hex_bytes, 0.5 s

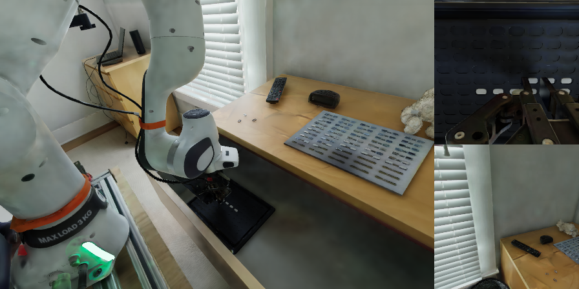R -91 595 471, 1 100 1, -68 0 73, 17. Camera 407, -10 60 79, 99 16 0

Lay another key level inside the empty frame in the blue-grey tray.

8027FA823800800800CDB
